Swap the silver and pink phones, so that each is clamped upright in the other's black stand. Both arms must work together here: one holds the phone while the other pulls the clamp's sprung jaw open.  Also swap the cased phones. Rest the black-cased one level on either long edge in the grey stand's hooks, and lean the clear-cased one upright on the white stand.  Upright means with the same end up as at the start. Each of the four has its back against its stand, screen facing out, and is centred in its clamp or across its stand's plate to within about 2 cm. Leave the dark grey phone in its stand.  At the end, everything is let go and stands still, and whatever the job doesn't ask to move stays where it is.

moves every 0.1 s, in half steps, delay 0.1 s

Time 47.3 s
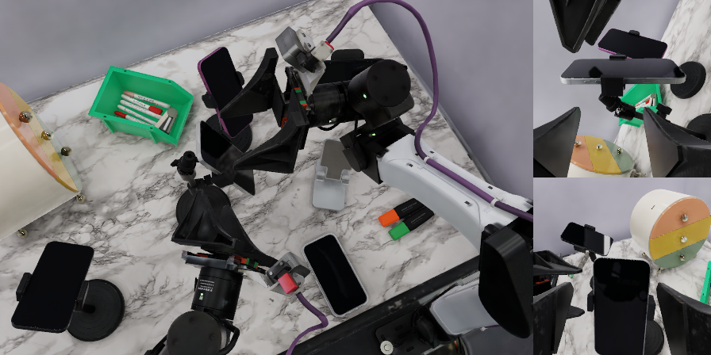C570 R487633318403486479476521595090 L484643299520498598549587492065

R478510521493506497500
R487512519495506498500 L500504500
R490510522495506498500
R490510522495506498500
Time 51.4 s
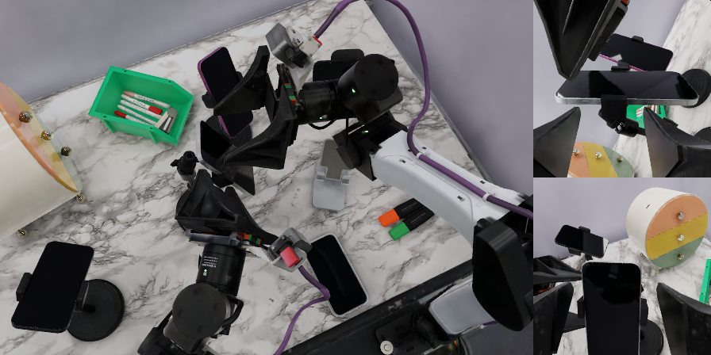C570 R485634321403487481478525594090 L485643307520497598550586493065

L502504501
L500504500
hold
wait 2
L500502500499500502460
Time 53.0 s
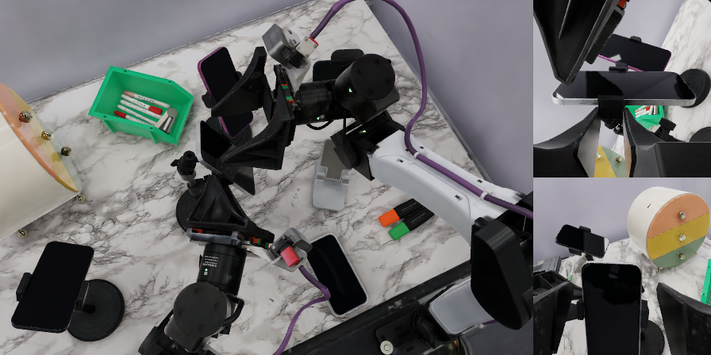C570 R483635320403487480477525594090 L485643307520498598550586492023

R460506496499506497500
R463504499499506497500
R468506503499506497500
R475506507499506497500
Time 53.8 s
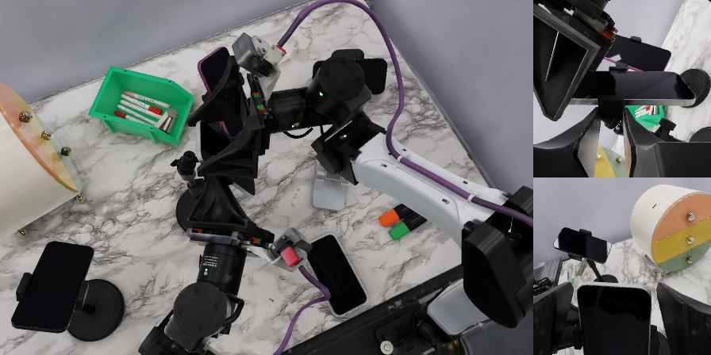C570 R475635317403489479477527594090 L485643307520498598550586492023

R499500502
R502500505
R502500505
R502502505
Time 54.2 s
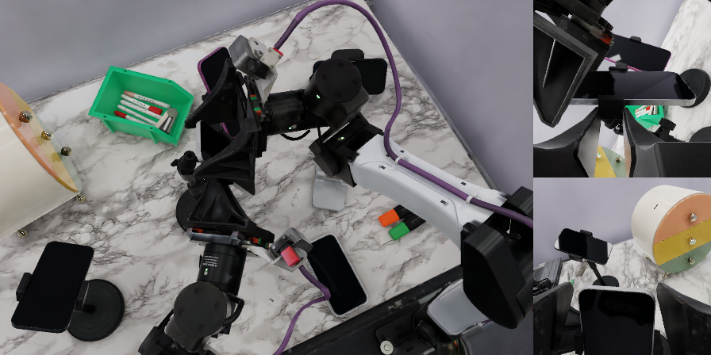C570 R474635316403489479476526593090 L485643307520498598550586492022

R501502503
hold
hold
hold
hold
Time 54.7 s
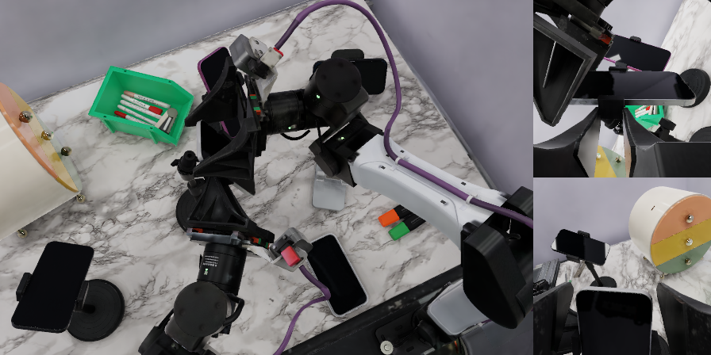C570 R474635317403488480478526594090 L485643307520498598550586492022

R503502497
R503500497
R503496497
R502496496
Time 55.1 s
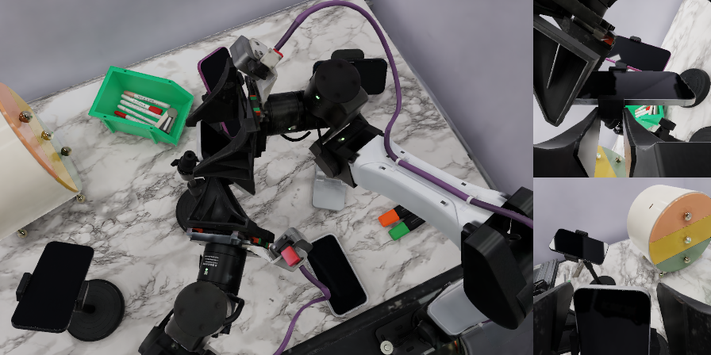C570 R474636317402489481479526594090 L485643307520498598550586492022

R502498496
hold
hold
hold
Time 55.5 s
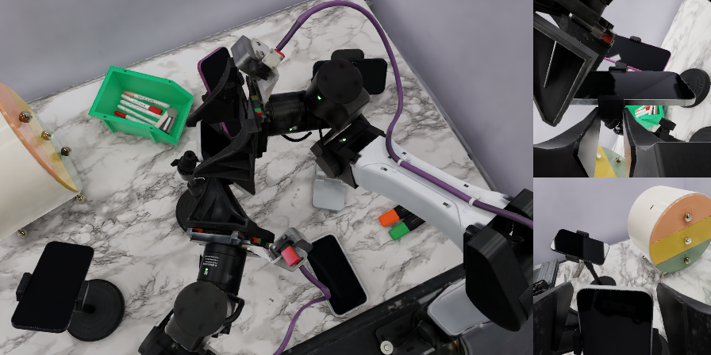C570 R475635316402489481479526594090 L485643307520498598550586492022

hold
R500500500500498500460
R500500500500498500460
R500500500500498500460
R499500497500496500460
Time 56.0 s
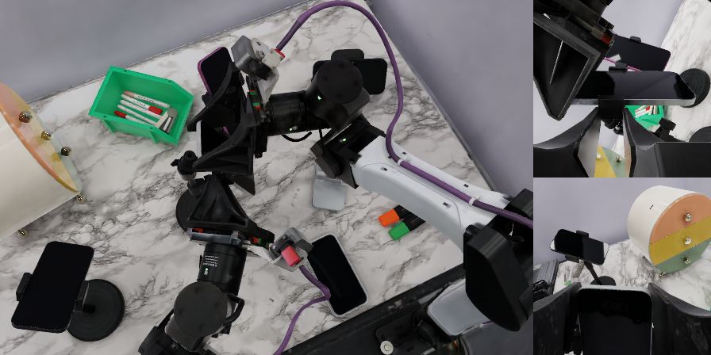C570 R475635317402489481479526594070 L485643307520498598550586492022

R499500497500496500460
R499500497500498500460
R499498517504506502490 L504492495503502499490
R501494538508514506490 L510484491505504498490
R503492554510522507490 L516478488508506497490
R503490567514528508490 L517472486509508495490
R504490570514530508490 L517470486509508495490
R504488580517534510490 L520470478509508495490
R507488588519538511490 L523468473510510493490
R508486595519542511490 L524468469510510493490
R508486600521544512490 L524466465511510494490
R510486607520546513490 L525466463511512494490
R510486605521546512490 L527466457511512494490
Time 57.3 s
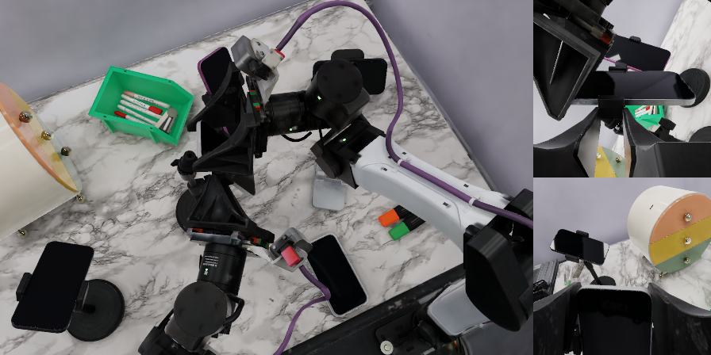C570 R474635316402489481479526594070 L485643307520498598550586491022

R510486607521546512490 L528466451510512493490
R510486607521546512490 L529468449509512495490
R510486607521546512490 L529468454509512495490
R511486608521546512490 L529470460510510493490
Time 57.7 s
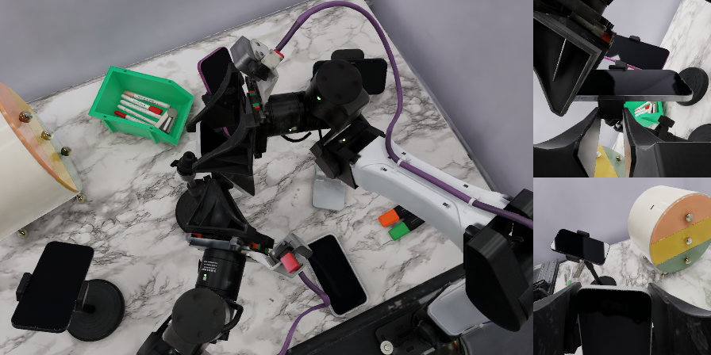C570 R474635316402489481479526594070 L485643305521498598549586491022

R511486608521546512490 L529470465511510494490
R511486608520546513490 L528470466511510494490
R510486607520546513490 L528470466511510494490
R511486608520546513490 L528470466511510494490
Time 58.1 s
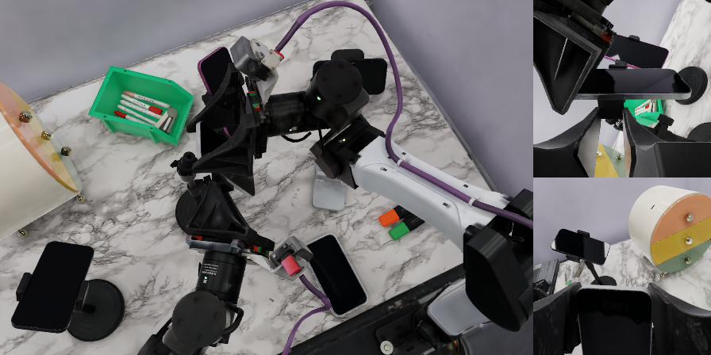C570 R474635316403489481478526594070 L486643304521499598549587491022

R511484608520546513490 L527470468511510494490
R511486610520546513490 L527470468511510494490
R513474604516536518490 L527470468511510494490
R514462596512522523490 L527470468511510494490
R520460589507510525490 L527470468511512494490
R522460584501502527490 L527470468511512494490
R524466585499502526490 L530468467511514494490
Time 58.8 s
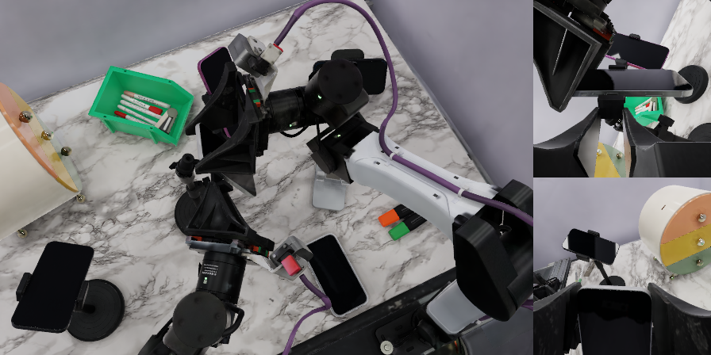C570 R475635315406486470467531589070 L485643304520499598549587491022

R521472586498504523490 L532468468511514494490
R518476589504516521490 L533458490515514491490
R513478593508528521490 L536446512518516488490
R513478589508530521490 L533448523518516488490
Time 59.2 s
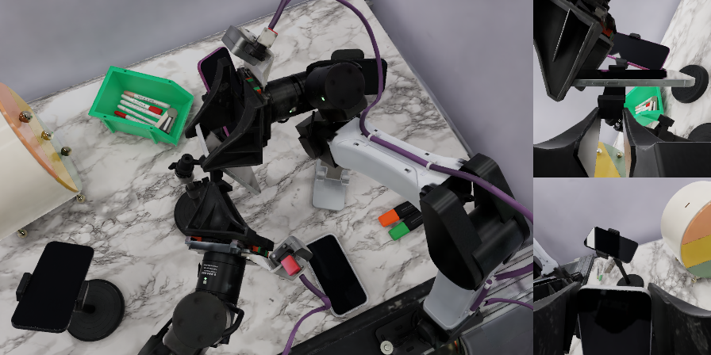C570 R476634315410483461457535583070 L485643304520499598549587491022

R513478584506528520490 L532448536518514488490
R510478561504516517490 L523458528516510489490
R507478538501506513490 L513468519515506491490
R504480521495498507490 L505476513510502491490
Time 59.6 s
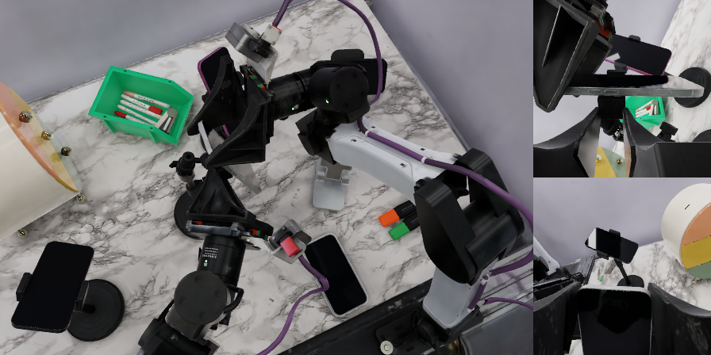C570 R477634316410481460456535583070 L485644309520500598549587490022

R501482503491490500490 L497488516507498494490
R511480494490494498490 L497488516507500494490
R522476484491500496490 L501488513507500494490
R533452499496506498490 L501486512507500494490
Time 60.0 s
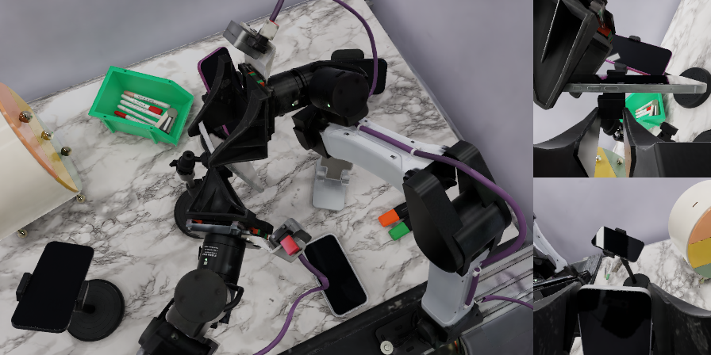C570 R478634316412481456452538579070 L485644310520500598548587490022

R544426515502510501490 L501488512507500494490
R544434535503526503490 L501488512507500494490
R542458545498540504490 L501486512507500494490
R540478539498552504490 L502486510507500494540
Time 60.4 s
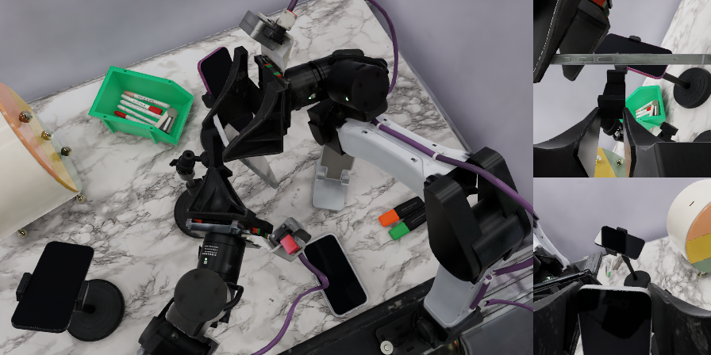C570 R484630317410484460457538582070 L485644310520500598549587491022

R537492540498562504490 L504488506507502494540
R536498547500568504490 L503488503507502494540
R539504555503572503490 L503490499504502495509
R544512559504572502490 L498500475501500498506
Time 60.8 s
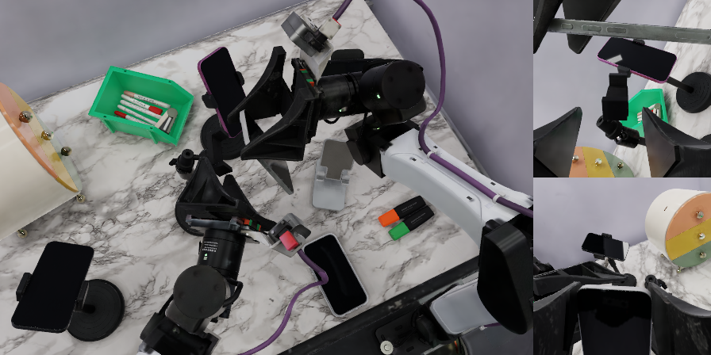C570 R491628318403484480475536590070 L485643311520497598550586493063

R546518560504572500490 L493512451
R550520559505572498490 L488516438
R553520558506572496490 L484512432
R558518556506572496490 L490502443497498501500
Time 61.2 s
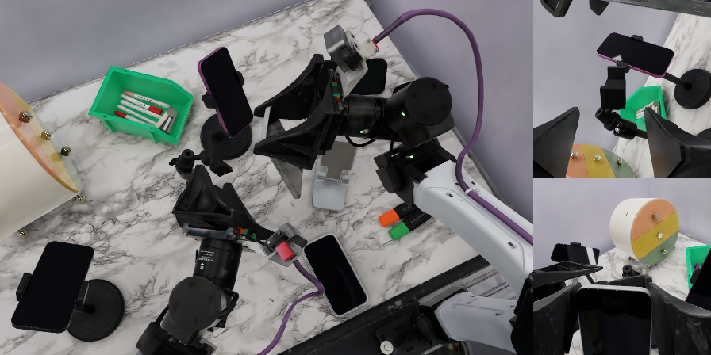C570 R498631321402485508502535594070 L484644307520497598550586492067

R563520556509572495490 L492504455
R566522558509570495490 L493512471
R569522557509570495490 L496522485494498504500
R568520554509568495490 L496524489491498505500
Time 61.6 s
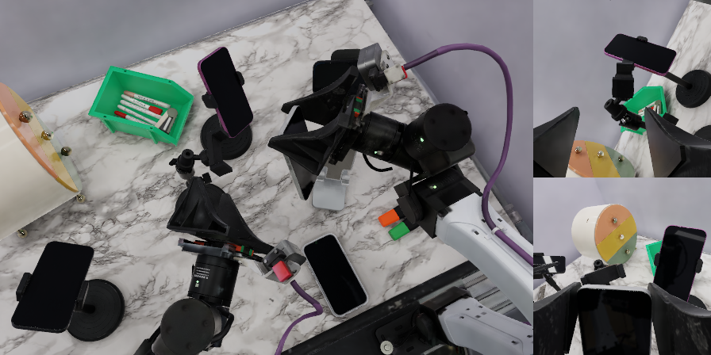C570 R506634325408487536530532590070 L483641303521494598551586494067

R566518549511568496490 L496524489491498505500
R569514548512568497490 L496524489491498505500
R570512549512570497490 L496524489491498505500
R571504547515568500490 L496524489491498505500
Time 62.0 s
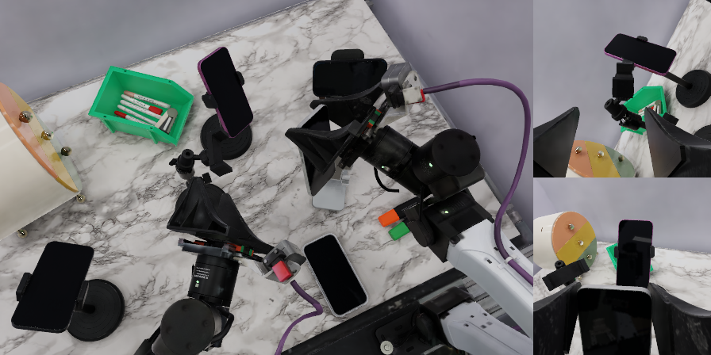C570 R515639330421488561556528578070 L483641303521494598551586494067

R572494545519568502490 L496522489494498504500
R575492544520568504490 L496518489494498504500
R576486540522570505490 L498512490
R574490541520570504490 L501502494
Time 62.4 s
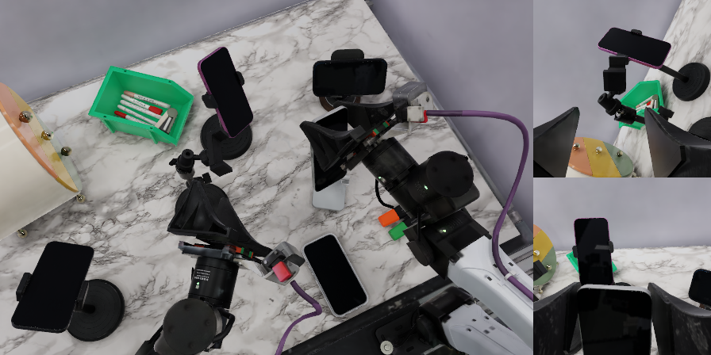C570 R522644334441490580576524560070 L483644302520498598549587492067

R574496541517572501490 L500498496
R573494539518572504490 L500498500
R572498534516572503490
R571500527515570505490
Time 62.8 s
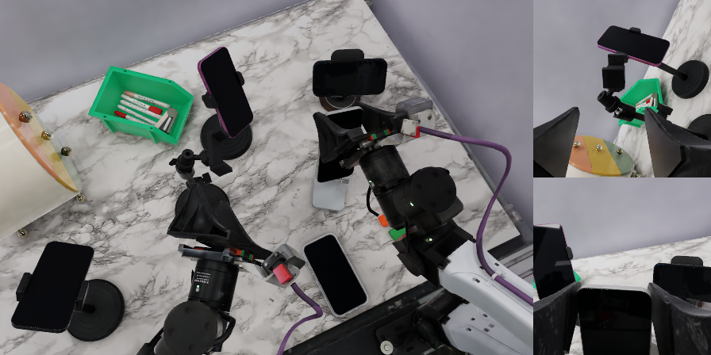C570 R529649339465489593591519536070 L483644302520498598549587492067

R569494522517568505490
R558492517516562507490
R545496513516554507490
R536506512514538508490
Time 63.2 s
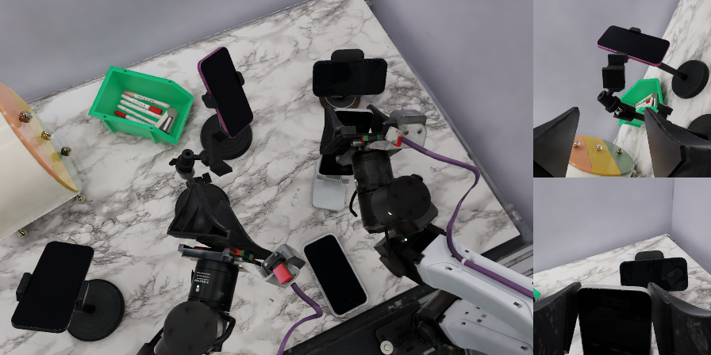C570 R535655342494487599599514508070 L483644302520498598549587492067

R530514511514526508490
R525506507511516509490
R515502506512508507490
R510498507510504507490
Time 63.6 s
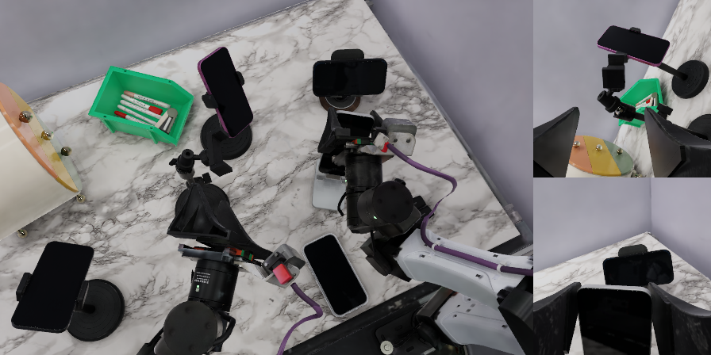C570 R537660343502486599599513500070 L483644302520498598549587492067

R508502508508502506490
R506506507505502502490
R502504505
R499502506504500502490
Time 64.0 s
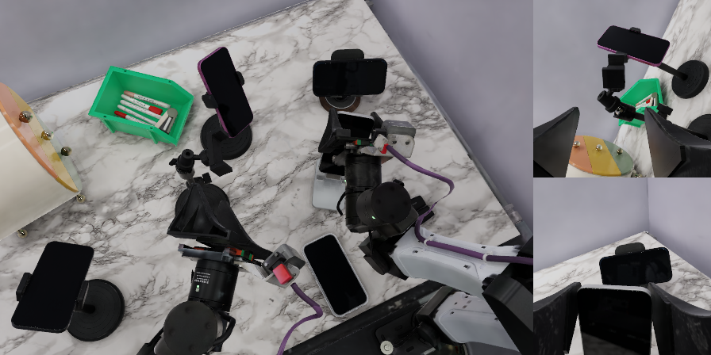C570 R538662344504486599599514498070 L483644302520498598549587492067

R501504507
R502502505
R500500504503500499490
R497500503501500498490
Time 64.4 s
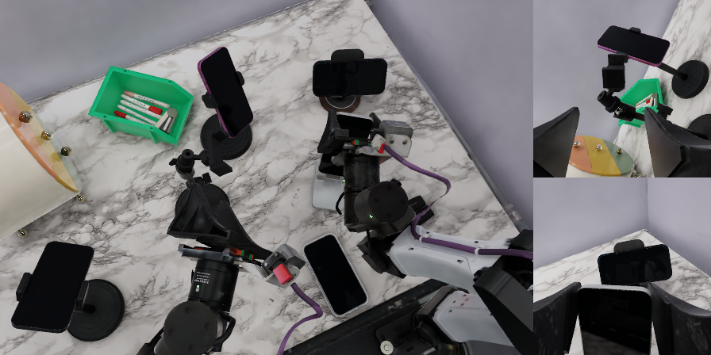C570 R538664345504487599599513498070 L483644302520498598549587492067

R497494503
R497494503
R498494504
R498494504
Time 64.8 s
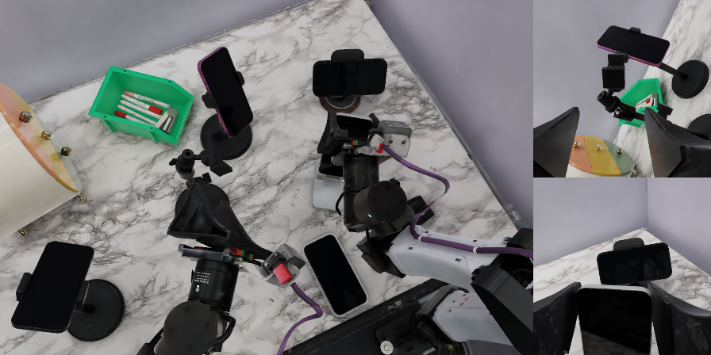C570 R538665345504487599599512498070 L483644302520499598549587491067

R498492504
R498492504
R498492504
R497492503
R497492503
R497492503
R498490504
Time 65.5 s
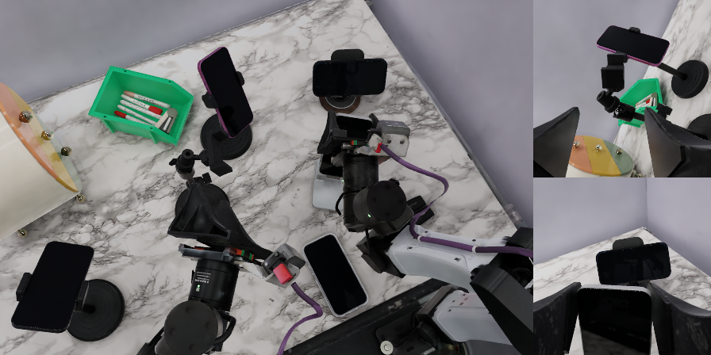C570 R538666345504488599599511497070 L483644302520499598549587491067

R497488501
R497488501
R497490501
R499492502
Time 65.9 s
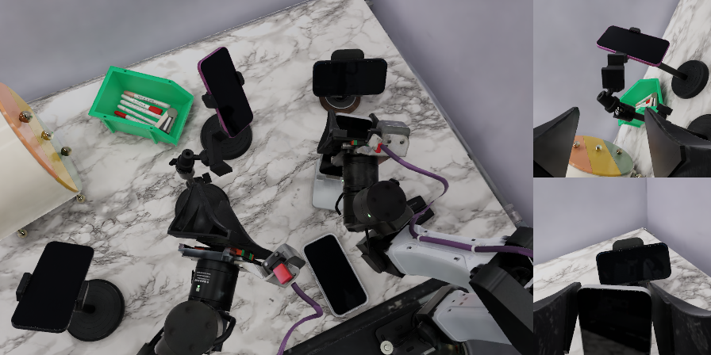C570 R538665345504487599599511497070 L483644302520498598549587492067

R499494502
hold
hold
hold
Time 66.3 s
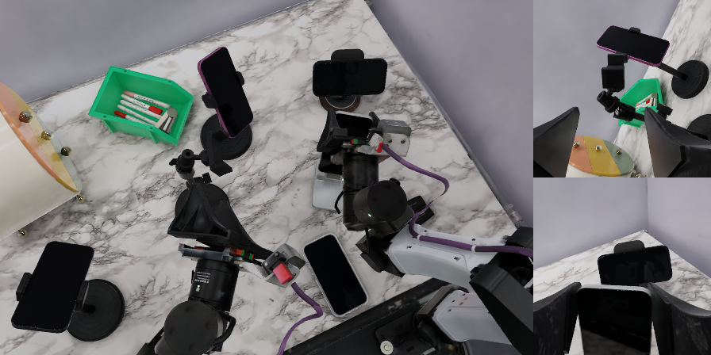C570 R538664345504486599599512498070 L483644302520498598549587492067

hold
R494510504496500500490
R486518507492500499490
R485526509489502500490
R486536507486502496490
R492540503486502496490
R494540499486502496490
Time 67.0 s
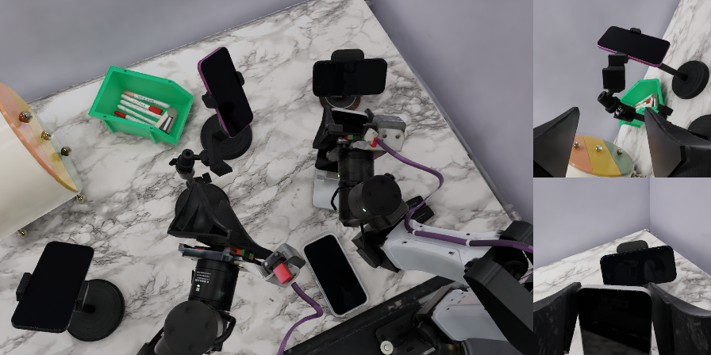C570 R536665347504487599599512498070 L483644302520498598549587492067

R496534498488504497490
R497532497488502497490
R497532497489502495490
R502526495493502497490
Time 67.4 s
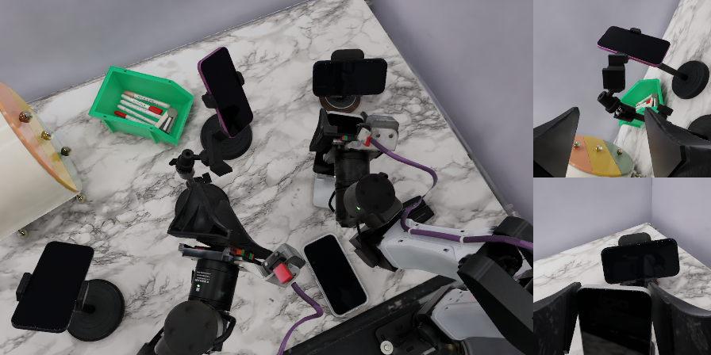C570 R534668347503490599599510498070 L483644302520498598549587492067

R508520492495502498490
R510518493
R510516493
R510516493
R508516492
R510516493
R510516493
R510516493
R508516492
R508514492
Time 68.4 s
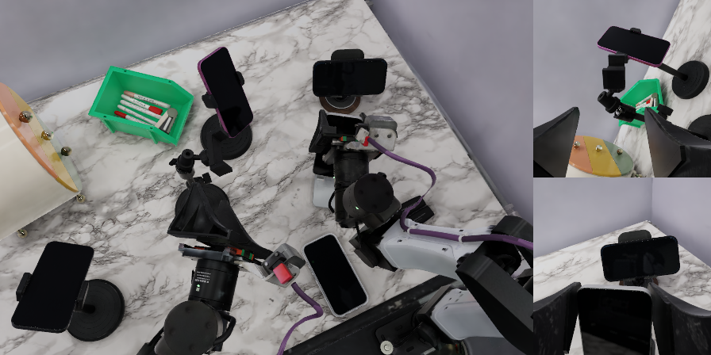C570 R535669347503491600600510498070 L483644302520498598549587492067

R507510494
R503506497
hold
hold
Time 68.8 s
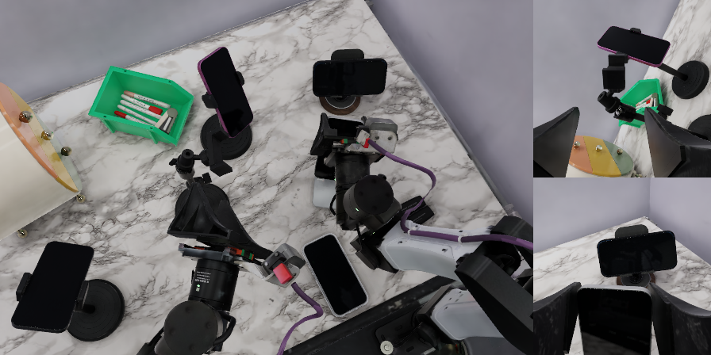C570 R535670346504493600600509497070 L483644302520498598549587492067

hold
R503510499497500497490
R503520497492500492490
R503520497492500492520
R503520497494500493520
R503520499494500493519
R503518499493500495500
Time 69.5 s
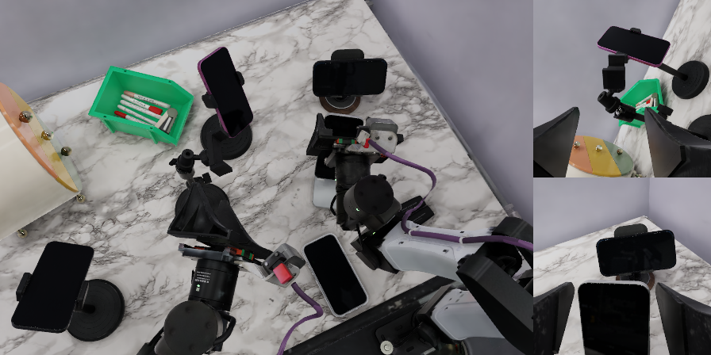C570 R536671346504493600600509497088 L483644302520498598549587492067

R500516500495500496500
R502516501495500496500
R502514501495500496500
R502540495490500489500
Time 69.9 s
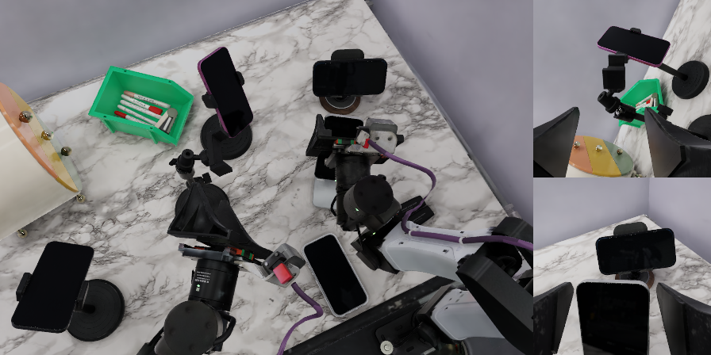C570 R536671346504494600600508497089 L483644302520498598549587492067

R504564491483500484500
R507548475488502488500
R506520461496504494500
R505496450
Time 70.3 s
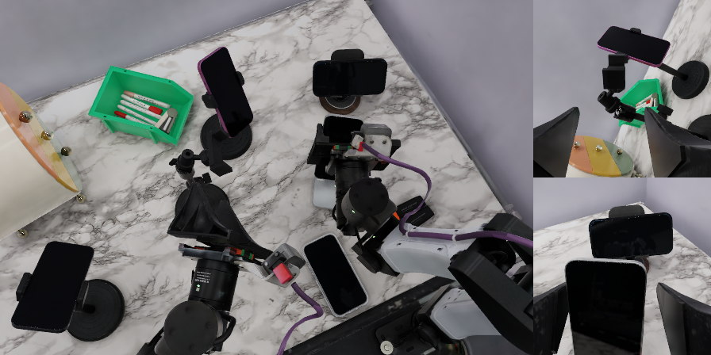C570 R537678344503500600600502497089 L483644302520498598549587492067

R506482446505504502500
R509484445504504500500
R508492442502502496500
R495498441496488494500
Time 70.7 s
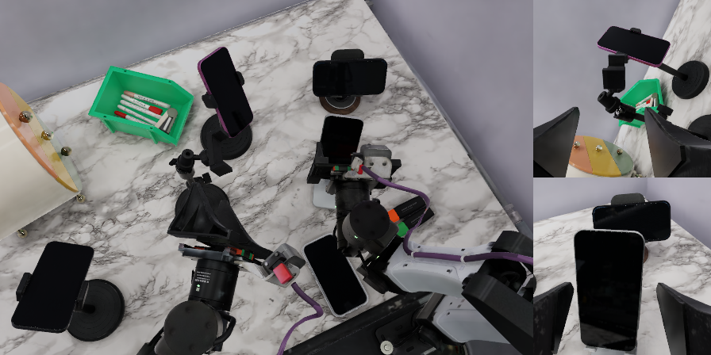C570 R536678335502500600600502498089 L483644302520498598549587492067

R483500440490474493500
R468474459491468500500
R451456476491462505500
R441460489491462505500
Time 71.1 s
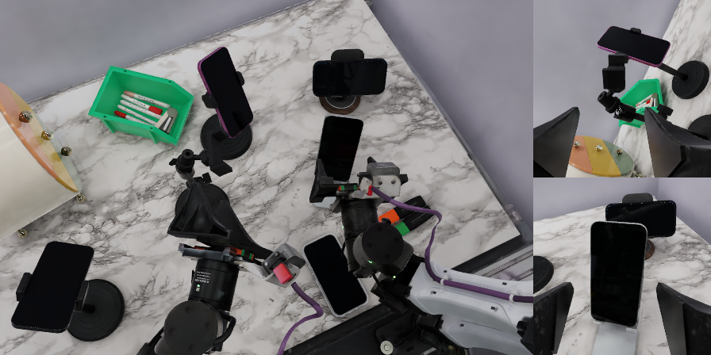C570 R535673326491500600599505509089 L483644302520498598549587492067

R427454503491458505500
R418442512491456509500
R425440517493458510500
R421440526494456513500 L504506502494494499500
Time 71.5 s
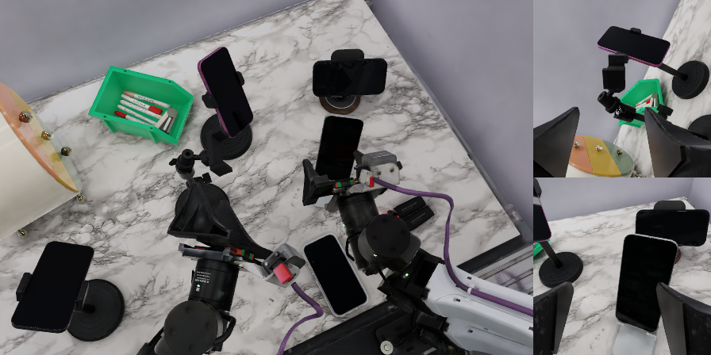C570 R527667326476503597597508524089 L483644302520498598549587492067

R414446532492454514500 L509512504485490500500
R413450534493454512500 L512516503480486500500
R409448538492454514500 L523516502471482500500
R406444539494452515500 L530518502465478500500
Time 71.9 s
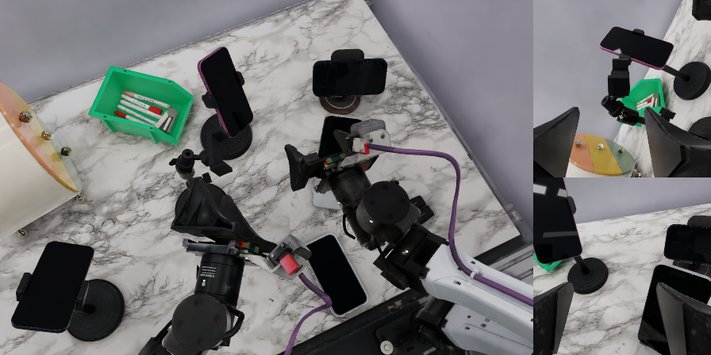C570 R519662332460506591591515539089 L484642303516500599550586492067

R416444537495456515500 L528518501465478500500
R415444539497456516500 L528516510463476499500
R414444541497454516500 L526518516461474498500
R425448537498460514500 L523522517465476500500
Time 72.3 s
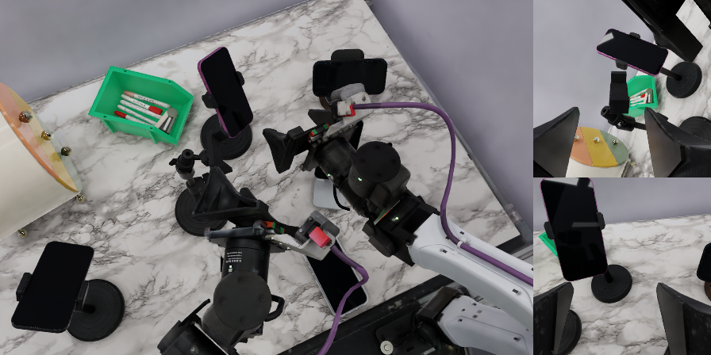C570 R509658339445509583582522553089 L491637307508510599553584487067

R423448540498458514500 L511522529466476498500
R421450541497456516500 L496528538466474498500
R435454533499464513500 L489528530471478500500
R437458533499466513500 L480532531473480501500
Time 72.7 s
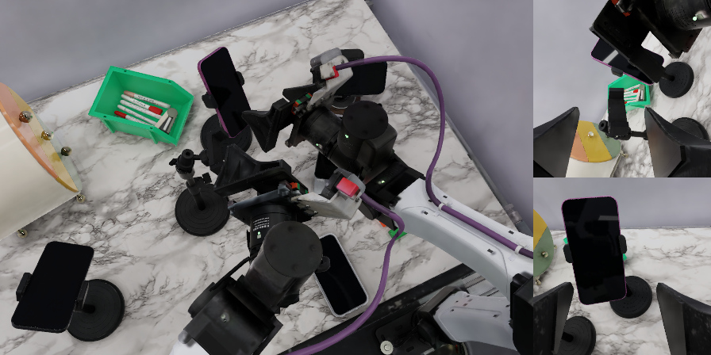C570 R499655346431509572571528564089 L497634314500520598558580484067

R441460529499466513500 L467538529474478504500
R438456541501470513500 L465532535479478504500
R442462547501474512500 L466530533481480503500
R458470530502480510500 L468534514483486504500
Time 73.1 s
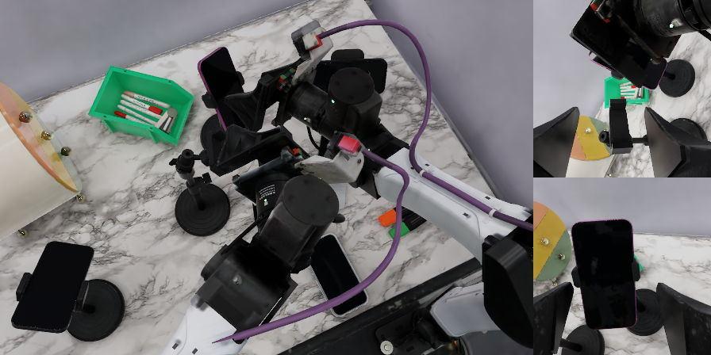C570 R490653353422508562560534572089 L495635322492528596560578483067

R462470522506488507500 L473528508487488505500
R466468518507494505500 L476522505489490504500
R468464519508498506500 L481516505492490503500
R470466519508498506500 L486516498493494501500
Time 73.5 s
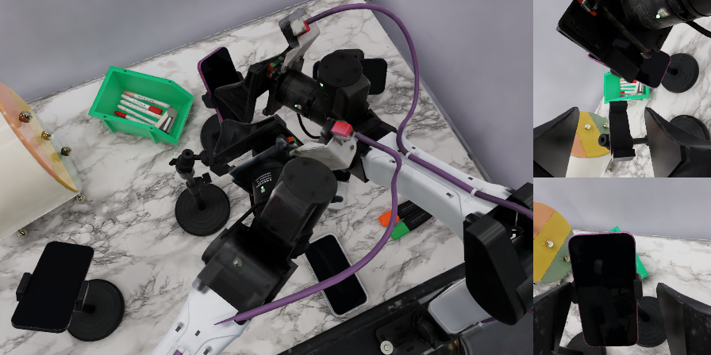C570 R487652356420508559558536574089 L493636324489530595560578482067

R469472517508498506500 L489516491495496502500
R476466516510498507500 L490514489495496502500
R485460513512498507500 L489514491495496502500
R491450511514500508500 L489514491495496502500
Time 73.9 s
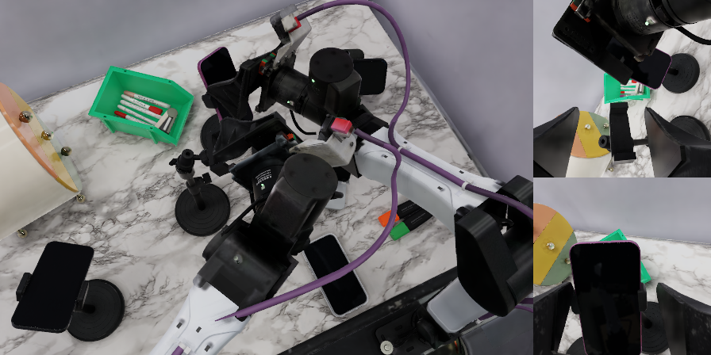C570 R484653357419508558557536574089 L493636324489531595560578482067

R493444510515500511500 L487514490495496502500
R494438508517498512500 L489514491495496502500
R496438509517500512500 L489514491495496502500
R496440509517500512500 L489514491495496502500
R494440508517498512500 L491514491
R494440508517498512500 L491510491
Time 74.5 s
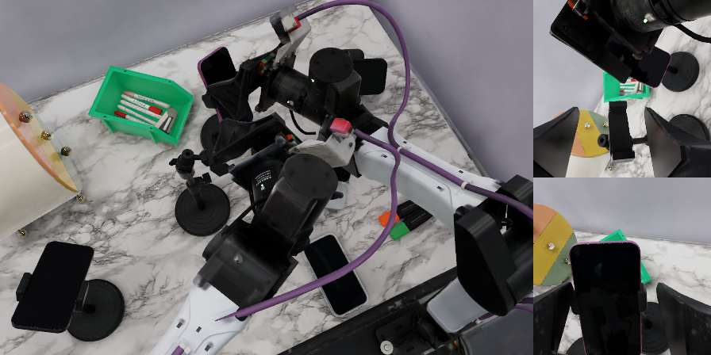C570 R484653357419508558557536574089 L493637324488532594560578481067

R494442508517498512500 L494504493
R492442508515498511500 L495496496
R495448507514500508500 L496490498
R496460505510500507500 L498488499
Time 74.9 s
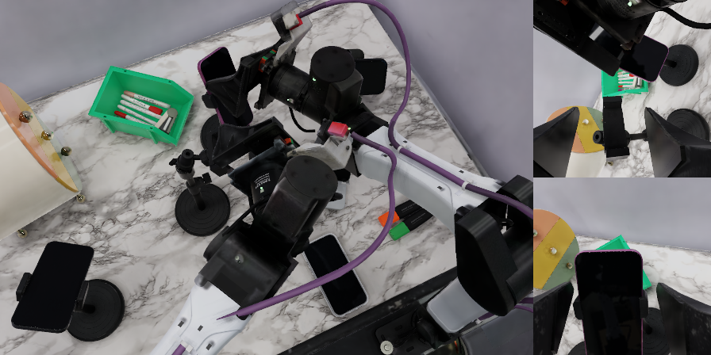C570 R483648358419502558556534576089 L492640323487534593559579480067

R497482501505500502500 L499488497
R500496500 L498490499
L498490499
L500492500
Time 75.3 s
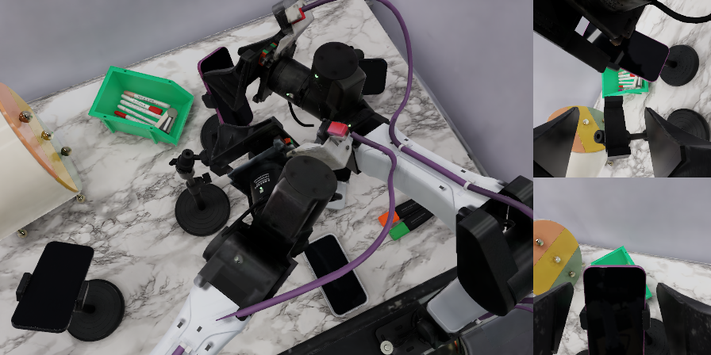C570 R483646358419499558555533577089 L492639323487533593559578480067

hold
hold
hold
R485498509501500503500
R473496517502502505500
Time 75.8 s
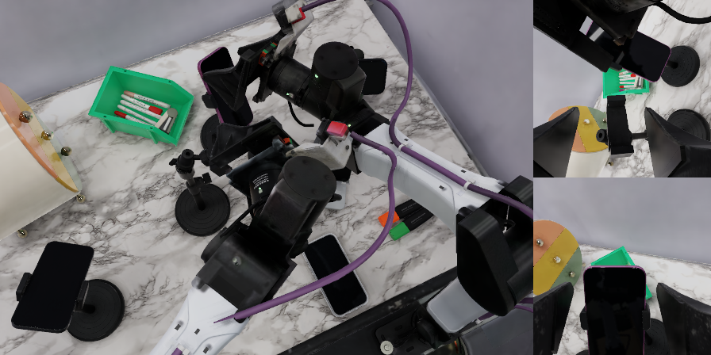C570 R483645358419499558555533577089 L492638323487533593559578481067

R472498518
R468520519
R470538518493502497500
R472540518491502496500
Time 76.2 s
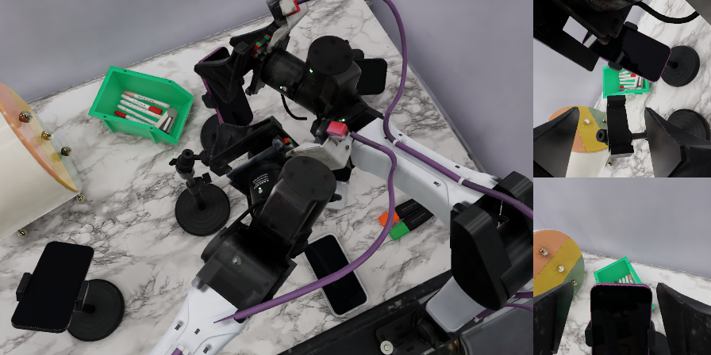C570 R479642360419495558554532578089 L492638323487533593559578481067

R478536516491502496500
R481536513491502496500
R482540512489502495500
R482544512487502494500
